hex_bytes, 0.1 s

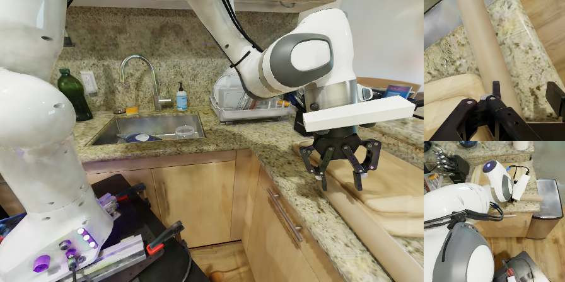R 281 263 291, 21 92 -33, -90 31 31, 57. Camera 368, 0 46 89, 100 0 0

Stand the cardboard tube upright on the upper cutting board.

83C78981F81383877346D
